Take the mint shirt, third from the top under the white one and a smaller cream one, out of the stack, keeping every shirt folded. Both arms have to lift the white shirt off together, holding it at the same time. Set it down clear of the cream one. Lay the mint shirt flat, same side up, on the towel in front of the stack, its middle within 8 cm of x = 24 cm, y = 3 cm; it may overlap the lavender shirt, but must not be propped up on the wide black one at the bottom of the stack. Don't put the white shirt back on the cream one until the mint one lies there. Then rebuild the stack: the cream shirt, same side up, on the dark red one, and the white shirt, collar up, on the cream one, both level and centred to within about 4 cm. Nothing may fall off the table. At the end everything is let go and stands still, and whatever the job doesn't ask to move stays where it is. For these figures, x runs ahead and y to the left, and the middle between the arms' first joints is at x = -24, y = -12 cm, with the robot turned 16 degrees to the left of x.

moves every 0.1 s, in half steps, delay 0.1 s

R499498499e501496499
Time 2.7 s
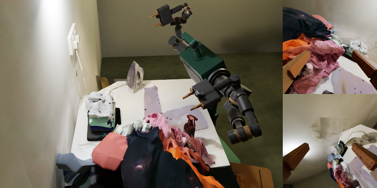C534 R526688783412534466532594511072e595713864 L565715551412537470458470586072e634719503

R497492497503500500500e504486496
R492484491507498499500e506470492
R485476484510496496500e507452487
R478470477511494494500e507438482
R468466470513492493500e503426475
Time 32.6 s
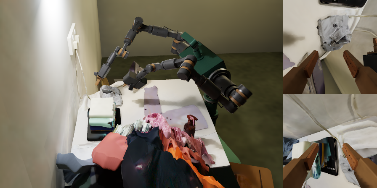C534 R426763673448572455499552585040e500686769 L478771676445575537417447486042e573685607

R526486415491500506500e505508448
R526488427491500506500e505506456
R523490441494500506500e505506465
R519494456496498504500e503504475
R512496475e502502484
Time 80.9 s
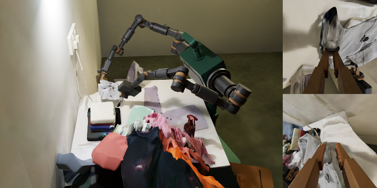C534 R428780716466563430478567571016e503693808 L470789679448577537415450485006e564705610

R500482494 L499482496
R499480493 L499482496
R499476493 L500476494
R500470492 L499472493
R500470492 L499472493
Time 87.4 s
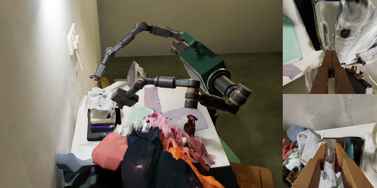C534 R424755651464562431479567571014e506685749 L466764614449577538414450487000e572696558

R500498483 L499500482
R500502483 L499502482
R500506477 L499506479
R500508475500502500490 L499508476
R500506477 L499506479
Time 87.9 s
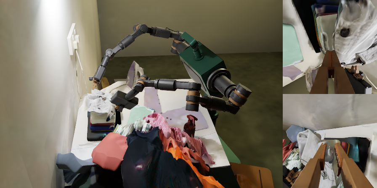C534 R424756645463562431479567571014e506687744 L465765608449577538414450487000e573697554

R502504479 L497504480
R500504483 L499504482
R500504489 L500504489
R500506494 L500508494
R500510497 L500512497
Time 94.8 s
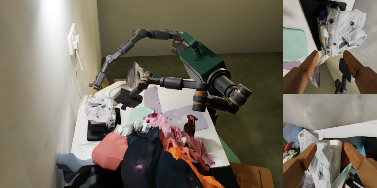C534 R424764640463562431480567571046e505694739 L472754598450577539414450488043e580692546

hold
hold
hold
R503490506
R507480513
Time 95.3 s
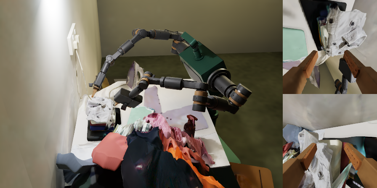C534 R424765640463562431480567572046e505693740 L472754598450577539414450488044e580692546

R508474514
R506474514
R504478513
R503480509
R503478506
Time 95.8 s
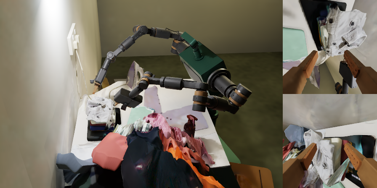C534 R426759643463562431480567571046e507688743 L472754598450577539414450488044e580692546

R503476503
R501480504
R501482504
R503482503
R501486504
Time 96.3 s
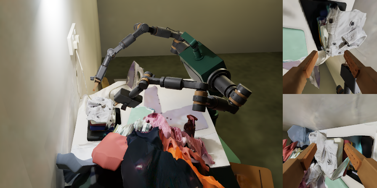C534 R427754644463562431480567571046e508685743 L472754598450577539414450488044e580692546

R500488503
R500488503
R501490501
R500490500
R500490500
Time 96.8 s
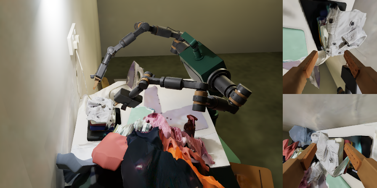C534 R427751645463562431480567571046e509683744 L472754598450577539414450488044e580692546

R501490501
R500492503
R500494503
R500494500
R500494500
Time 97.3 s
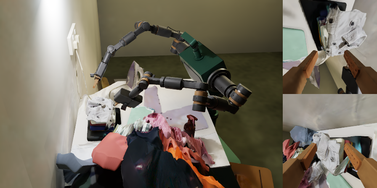C534 R427749645463562431480567571046e510682744 L472754598450577539414450488044e580692546

R500496500
R500494500
R501494501
R501494501
R499494501
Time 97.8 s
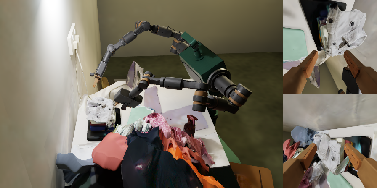C534 R427747645463562431480567571046e510681744 L472754598450577539414450488044e580692546

R499496501
R500496500
R500494500
R500494500
R500496500
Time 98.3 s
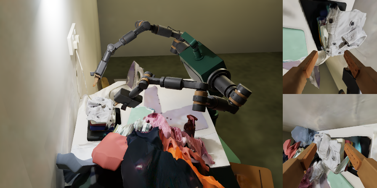C534 R427746646463562431480567571046e511681744 L472754598450577539414450488044e580692546

hold
hold
hold
hold
hold
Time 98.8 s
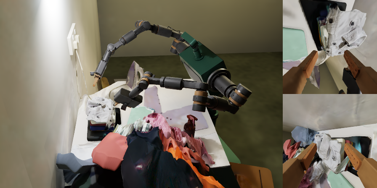C534 R427746645463562431480567571046e511681744 L472754598450577539414450488044e580692546

hold
hold
hold
hold
hold
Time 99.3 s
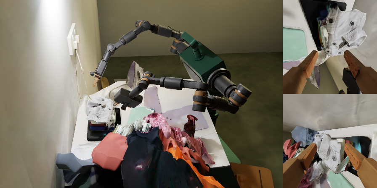C534 R427746646463562431480567571046e511681744 L472754598450577539414450488044e580692546

hold
hold
hold
hold
hold
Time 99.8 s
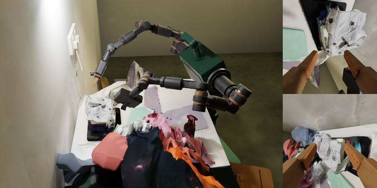C534 R427746646463562431480567571046e511681744 L472754598450577539414450488044e580692546

done
